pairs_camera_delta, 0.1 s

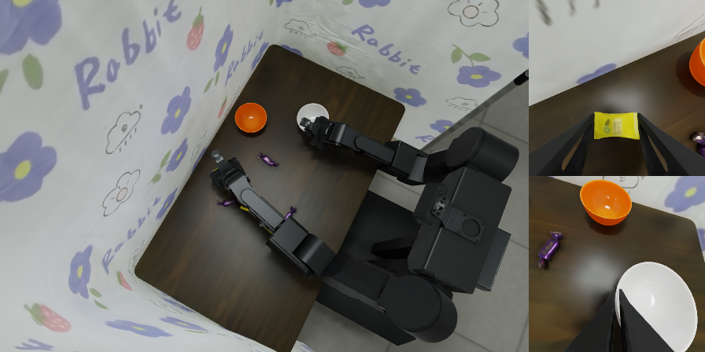R 151 -161 1294, -55 -18 82, 37 -93 4, 6. L -152 -29 1283, -39 -31 87, 81 -56 17, 61. Camera 1291, 1 -25 -97

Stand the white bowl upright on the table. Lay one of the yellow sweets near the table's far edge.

R: position x=-8 y=-3 z=-15 rotation rx=+0.7 ry=-2.3 rz=+0.1 grip=-6 | L: position x=+7 y=-7 z=+12 rotation rx=-0.8 ry=+1.3 rz=+0.1 grip=-40
